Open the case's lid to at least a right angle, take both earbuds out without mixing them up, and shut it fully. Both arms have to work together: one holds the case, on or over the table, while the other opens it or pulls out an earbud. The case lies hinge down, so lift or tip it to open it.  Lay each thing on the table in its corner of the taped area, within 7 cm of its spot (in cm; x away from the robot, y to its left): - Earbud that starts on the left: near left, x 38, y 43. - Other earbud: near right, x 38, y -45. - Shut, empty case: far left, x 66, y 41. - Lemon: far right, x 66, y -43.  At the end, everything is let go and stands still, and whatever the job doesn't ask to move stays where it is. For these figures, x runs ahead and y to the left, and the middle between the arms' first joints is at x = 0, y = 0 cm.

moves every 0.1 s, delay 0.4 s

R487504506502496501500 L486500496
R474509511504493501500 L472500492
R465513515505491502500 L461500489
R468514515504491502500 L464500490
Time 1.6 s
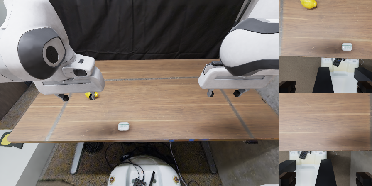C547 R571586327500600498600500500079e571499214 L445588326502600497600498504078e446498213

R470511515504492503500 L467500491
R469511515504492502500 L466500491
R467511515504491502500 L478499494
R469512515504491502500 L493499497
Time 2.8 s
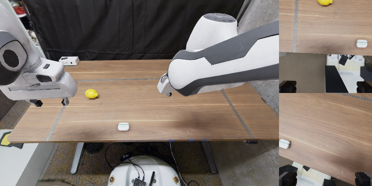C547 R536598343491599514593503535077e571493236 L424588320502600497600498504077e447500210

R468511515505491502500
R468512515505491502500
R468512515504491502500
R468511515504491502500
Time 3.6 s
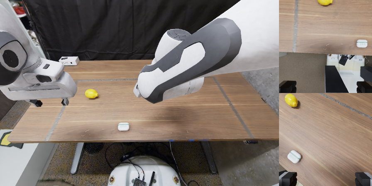C547 R510607354481596523581502559078e562494259 L424588320502600497600498504077e447500210

R468511515505491502500
R468512514504492502500
R468512515504492502500
R468511515504491502500
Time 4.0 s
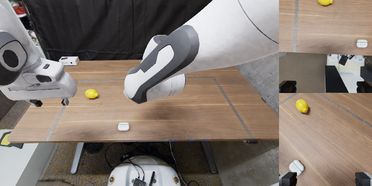C547 R497612360475593526573500569078e556497270 L424588320502600497600498504077e447500210

R468512515504491502500
R469512515504491502500
R469512515505491502500
R469512515505491502500
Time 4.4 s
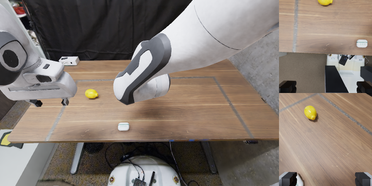C547 R484616365469591528563497577078e551502280 L424588320502600497600498504077e447500210

R468511515505491502500
R467511515504491502500
R468511515504492502500
R468511515504492502500
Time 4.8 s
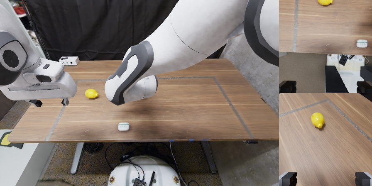C547 R471621371463588529553494585078e546509289 L424588320502600497600498504077e447500210

R468512515505491502500
R467512514504491502500
R468512515504491503500
R468512515504491502500
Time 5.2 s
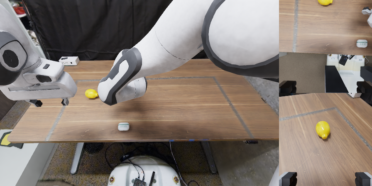C547 R459625376457585530542489590078e541517298 L424588320502600497600498504077e447500210

R481507509502495501500
R484508508502497501500
R484508507502496501500
R480511509502496501500
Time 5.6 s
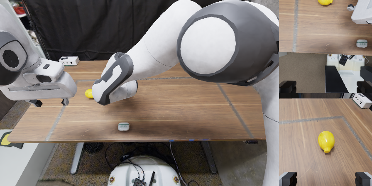C547 R446629382451582529530484594078e537527305 L424588320502600497600498504077e447500210

R488510506
R493506504
R494506503
R493509504500499500500
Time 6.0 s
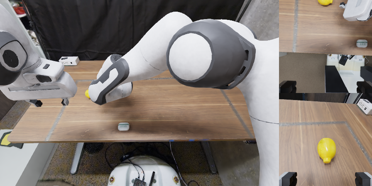C547 R438633385448580529525482595078e535534308 L424588320502600497600498504077e447500210

R493509504
R495507503
R495506502
R495506502
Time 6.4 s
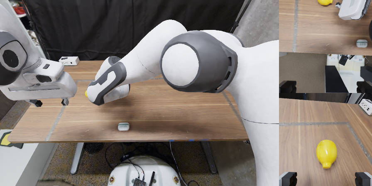C547 R435636387447580528523482595078e533539310 L424588320502600497600498504077e447500210

R495507503
R497504503
R498502501
hold
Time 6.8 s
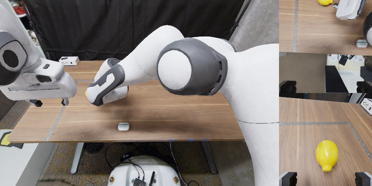C547 R433638388447580528523482596078e531542311 L424588320502600497600498504077e447500210

hold
hold
R492510504504500499500
R483520508506500499500
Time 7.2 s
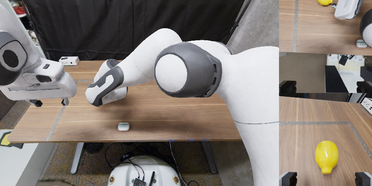C547 R432639388447580528523482596078e529545311 L424588320502600497600498504077e447500210

R476527510507501499500
R478525510507501500500
R489511509504501500500
R491510508502500500500
R492511507
R490514508
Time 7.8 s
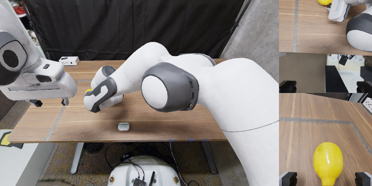C547 R426647391448579534522474594078e523553310 L424588320502600497600498504077e447500210

R493510504501500500500
R495506504
R496505504
R496507504
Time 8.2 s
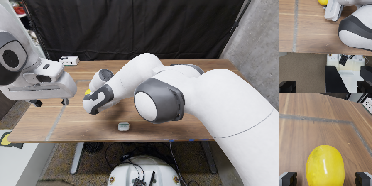C547 R422652394449578536522471593078e519561309 L424588320502600497600498504077e447500210

R496508504
R496506503
R496506503
R497505503
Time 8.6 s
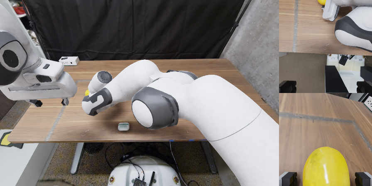C547 R420655395449578537522471593078e518567309 L424588320502600497600498504077e447500210

R499503503
R500503501
R500502500
R500502500
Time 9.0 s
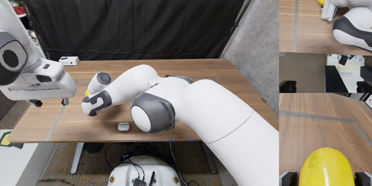C547 R418657396449577537522471593078e517571308 L424588320502600497600498504077e447500210

R500502500
R500502500
R500502500
R500502500
R500502500
R500502500
R500502500
R500502500
R500502500
R500502500500500500495
R500502500500500500495
R500502500500500500495
R502500501500500500495
R502499499500500500495
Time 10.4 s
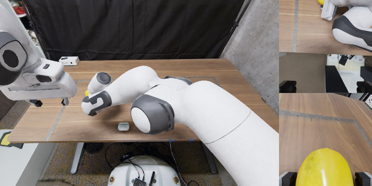C547 R418657396449577537522471593077e517572308 L424588320502600497600498504077e447500210

R502498499500500500495
R502498500500500500495
R502498500500500500495e500500500
R502498500500500500495
